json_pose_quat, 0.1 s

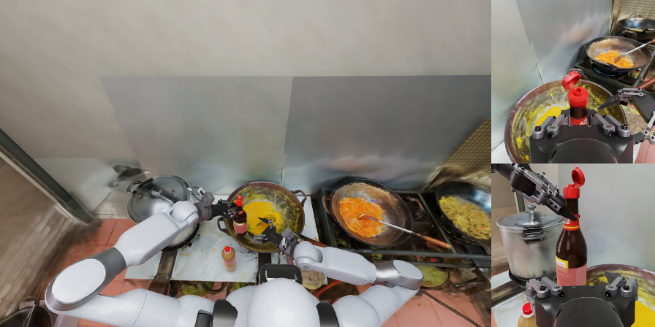R 420 57 419, 63 69 -34, 74 -67 1, 89. L 460 116 505, 46 -66 -59, -82 -58 1, 27. Camera -83 59 1382, 68 3 -73, 2 -100 -2
{"right": {"position": [0.420, 0.057, 0.419], "rotation": [0.231, -0.747, -0.332, -0.527], "gripper": 0.089}, "left": {"position": [0.460, 0.116, 0.505], "rotation": [0.210, 0.793, -0.409, 0.400], "gripper": 0.027}}

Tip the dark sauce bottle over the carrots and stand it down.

{"right": {"gripper": 0.090}, "left": {"position": [0.466, 0.110, 0.509], "rotation": [0.210, 0.789, -0.409, 0.407], "gripper": 0.000}}
